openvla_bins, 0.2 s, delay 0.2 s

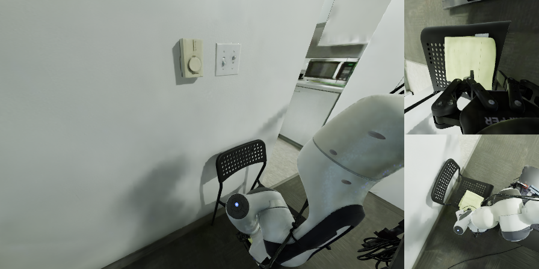R 235 444 593, 39 69 61, -80 58 -15, 57. Camera 492, -1 -86 -51

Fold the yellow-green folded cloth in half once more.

124 136 135 139 139 110 108
